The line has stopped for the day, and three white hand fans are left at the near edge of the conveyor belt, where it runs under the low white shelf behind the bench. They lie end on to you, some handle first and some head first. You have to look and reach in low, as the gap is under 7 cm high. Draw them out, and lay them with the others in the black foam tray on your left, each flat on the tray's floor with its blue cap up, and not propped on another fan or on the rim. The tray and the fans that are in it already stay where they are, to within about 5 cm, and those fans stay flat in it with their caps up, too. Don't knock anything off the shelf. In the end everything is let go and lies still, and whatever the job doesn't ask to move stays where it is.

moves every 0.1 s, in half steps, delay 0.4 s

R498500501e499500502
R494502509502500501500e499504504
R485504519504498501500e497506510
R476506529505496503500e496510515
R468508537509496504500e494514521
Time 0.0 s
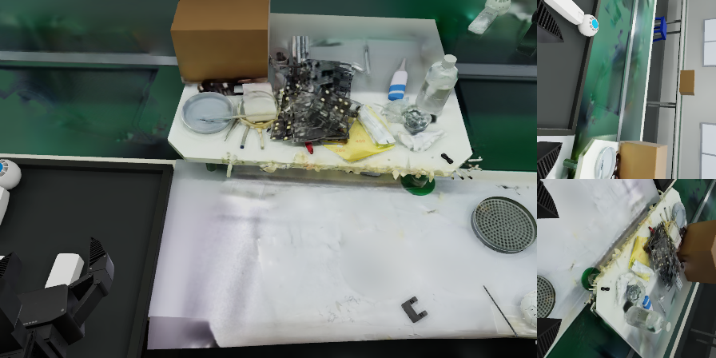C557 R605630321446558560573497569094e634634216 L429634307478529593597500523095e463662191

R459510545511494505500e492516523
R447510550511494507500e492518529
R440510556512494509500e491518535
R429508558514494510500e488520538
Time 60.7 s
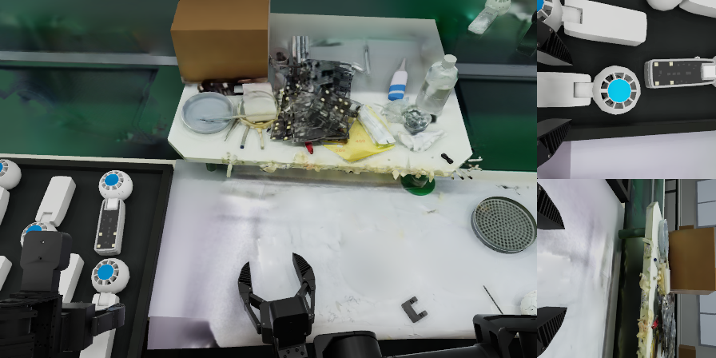C557 R501682321480524595598500521078e596653268 L432674294501591541600499498058e399593199

L492476506
hold
hold
hold
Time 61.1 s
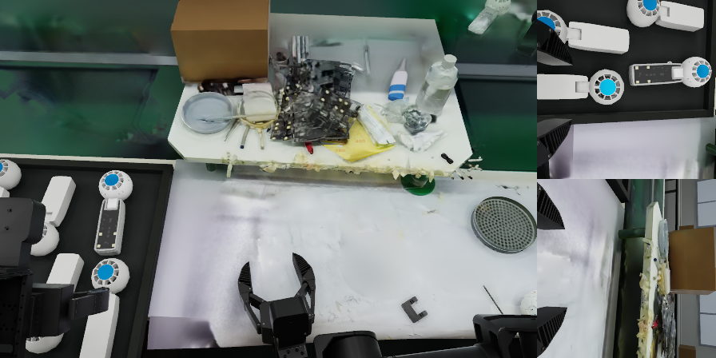C557 R501682321480524595598500521078e596653268 L432654294501591541600500498058e399588199

hold
hold
hold
hold
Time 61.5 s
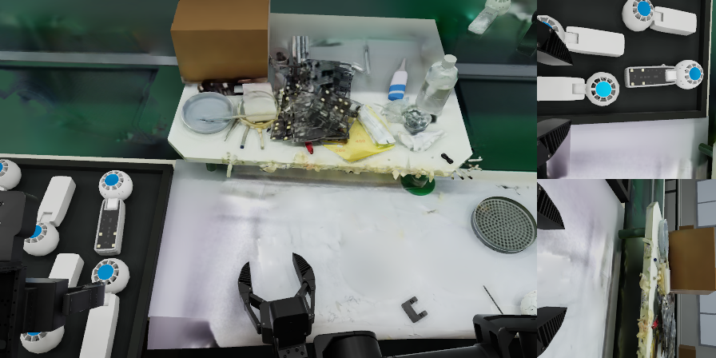C557 R501682321480524595598500521078e596653268 L431653295501591542600500498058e399587199

hold
hold
hold
hold
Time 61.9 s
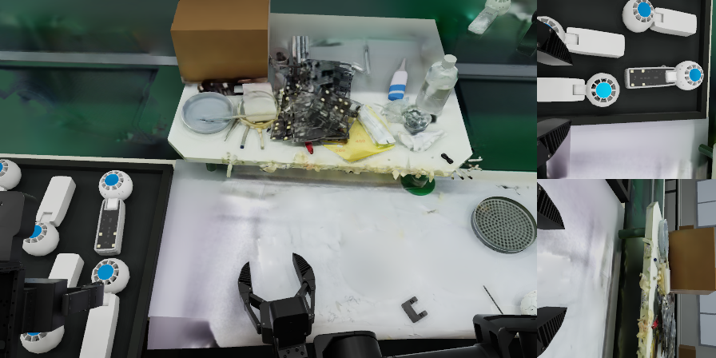C557 R501682321480524595598500521078e596653268 L431653295501591542600500498058e399587199

hold
hold
hold
hold
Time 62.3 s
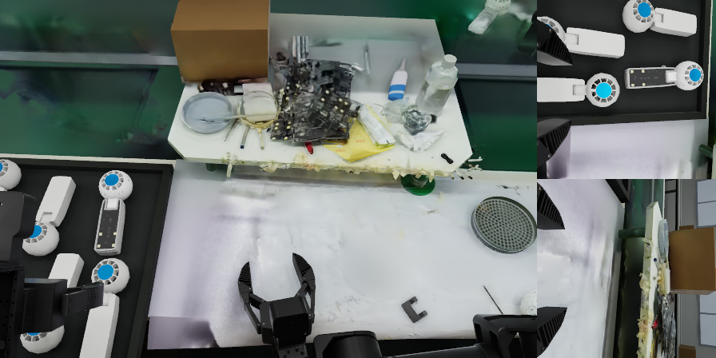C557 R501682321480524595598500521078e596653268 L431653295501591542600500498058e399587199

done
